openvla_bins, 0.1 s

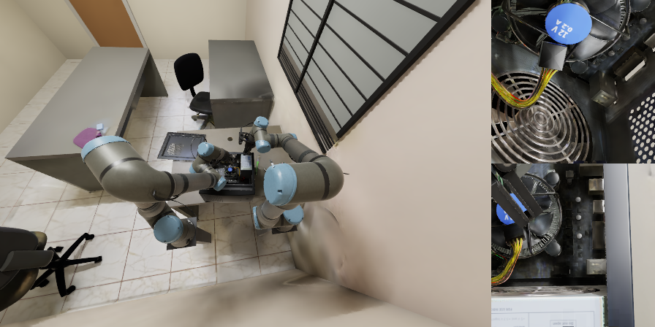R -5 -75 1036, -32 47 82, 1 -87 50, 18. L -93 -31 1029, 37 15 92, -59 -72 36, 5. Camera 1075, 6 -50 -87

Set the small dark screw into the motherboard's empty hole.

128 128 128 128 128 128 52 129 128 131 128 128 128 0
